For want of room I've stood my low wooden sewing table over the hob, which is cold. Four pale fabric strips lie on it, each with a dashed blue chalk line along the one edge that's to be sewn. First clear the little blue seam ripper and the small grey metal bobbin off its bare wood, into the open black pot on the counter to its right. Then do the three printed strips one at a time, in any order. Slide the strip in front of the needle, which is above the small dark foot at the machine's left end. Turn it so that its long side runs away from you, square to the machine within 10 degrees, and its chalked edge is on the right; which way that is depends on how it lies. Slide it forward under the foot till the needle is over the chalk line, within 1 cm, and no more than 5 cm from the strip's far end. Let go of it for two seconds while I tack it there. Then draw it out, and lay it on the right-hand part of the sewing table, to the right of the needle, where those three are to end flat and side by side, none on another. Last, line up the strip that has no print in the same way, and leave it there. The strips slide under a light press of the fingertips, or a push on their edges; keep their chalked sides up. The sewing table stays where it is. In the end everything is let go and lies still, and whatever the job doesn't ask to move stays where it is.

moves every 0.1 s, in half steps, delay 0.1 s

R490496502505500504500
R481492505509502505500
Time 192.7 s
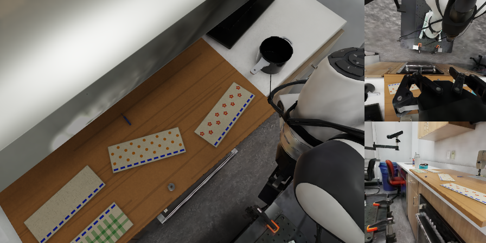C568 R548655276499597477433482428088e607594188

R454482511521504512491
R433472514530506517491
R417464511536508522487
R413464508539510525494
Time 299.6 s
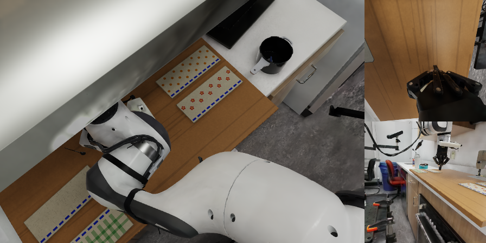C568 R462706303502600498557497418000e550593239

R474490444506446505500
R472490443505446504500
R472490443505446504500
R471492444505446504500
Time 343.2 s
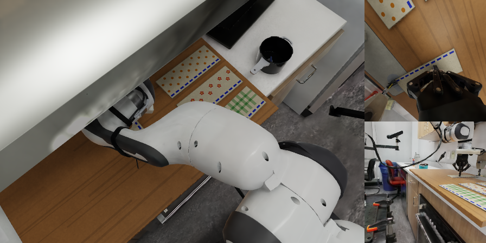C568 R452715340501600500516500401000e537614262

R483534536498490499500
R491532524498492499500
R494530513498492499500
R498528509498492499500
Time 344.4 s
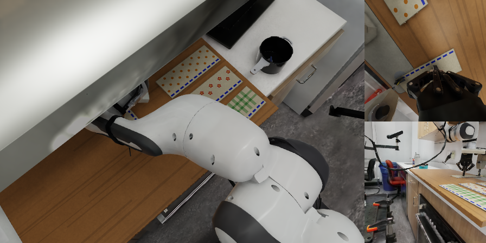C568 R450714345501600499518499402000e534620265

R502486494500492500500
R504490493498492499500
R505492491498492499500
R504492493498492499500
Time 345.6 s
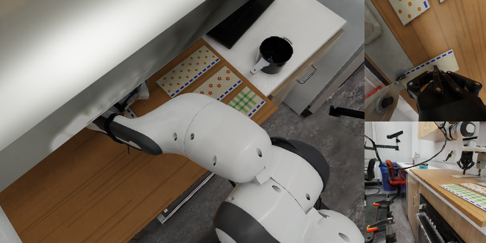C568 R450711345502600499522499402000e535620265

hold
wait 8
R501492498502502501514
R505484497
R514464486500502503514
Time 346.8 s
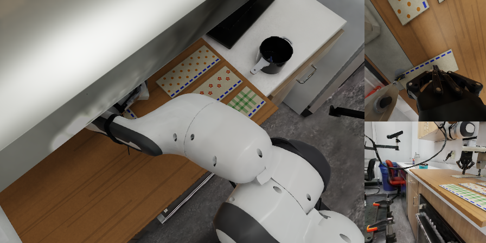C568 R450711345502600499522499402008e535619265

R522448477502502504505
R530448468500502503519
R537452463502502501516
R539466460502502501530
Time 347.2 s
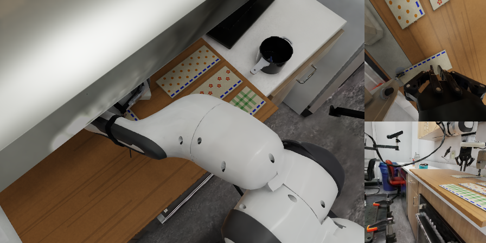C568 R452705342501600499522499402020e537614262

R539476460500502503521
R538482461500502503530
R534484466502502504521
R525488474502502504513
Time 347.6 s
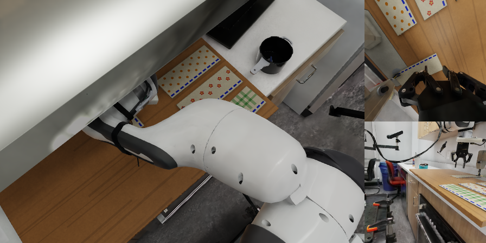C568 R458700335502600499522499402058e542606256

R518488479502502504521
R514490483502502504516
R509492486502502504513
R506492490
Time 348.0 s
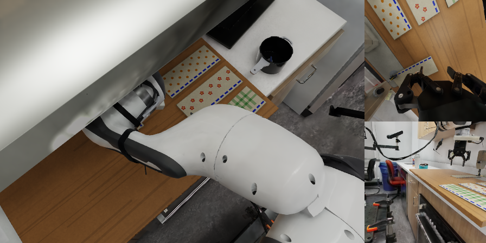C568 R462698331503600499522498402081e545602252

R504492493
R504492493502502504506
R502490494502502507506
R500492497502502507505
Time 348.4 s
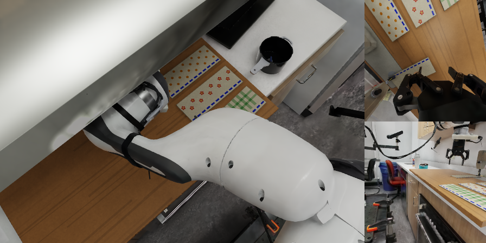C568 R464697329503600499522498402086e547600250

R496494502503502505500
R493496505
R491498505
R489498507
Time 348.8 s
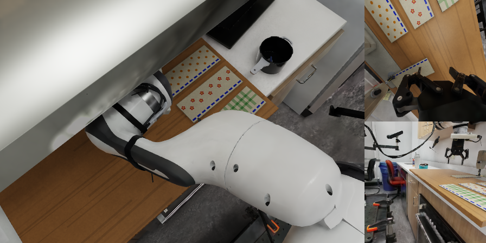C568 R465697328502600499521499402088e548598249

R488498508
R489496507
R492498504
R494498500
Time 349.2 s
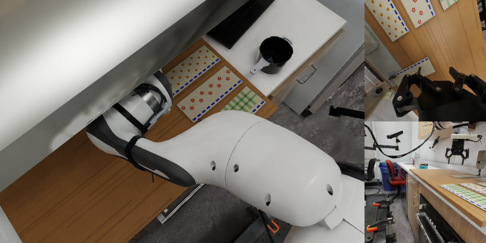C568 R464697329501600500521500402088e548598249

R496500502
hold
hold
hold
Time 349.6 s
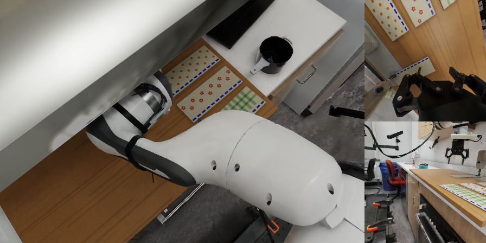C568 R464696329500600500521500402088e549598249

hold
hold
hold
hold
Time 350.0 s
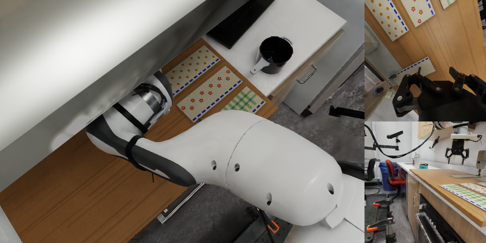C568 R464696329500600500521500402088e549598249

hold
hold
hold
hold
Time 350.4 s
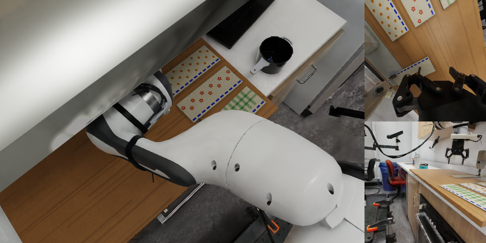C568 R464696329500600500521500402088e549598249

hold
hold
hold
hold
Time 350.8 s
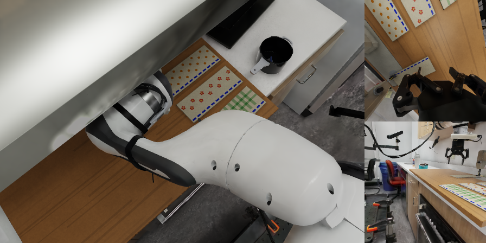C568 R464696329500600500521500402088e549598249

done
